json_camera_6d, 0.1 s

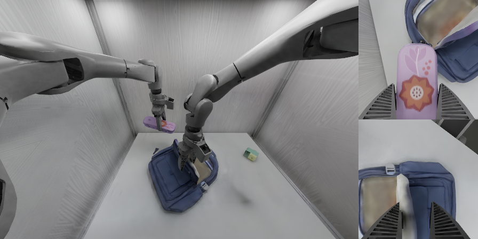R 37 239 517, -9 85 51, -85 21 -49, 57. L -117 35 694, 1 76 65, -18 64 -75, 89. Base. Camera 675, 0 -83 -55
{"right": {"position": [0.037, 0.239, 0.517], "rotation": [0.522, 0.479, -0.705, -0.848, 0.206, -0.488], "gripper": 0.057}, "left": {"position": [-0.117, 0.035, 0.694], "rotation": [0.983, 0.108, -0.146, -0.181, 0.638, -0.748], "gripper": 0.089}, "base": [0.000, 0.000, 0.000]}

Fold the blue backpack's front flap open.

{"right": {"position": [0.027, 0.246, 0.515], "rotation": [0.528, 0.494, -0.691, -0.847, 0.253, -0.467], "gripper": 0.058}, "left": {"position": [-0.117, 0.035, 0.694], "rotation": [0.983, 0.107, -0.149, -0.183, 0.638, -0.748], "gripper": 0.082}, "base": [0.000, 0.000, 0.000]}
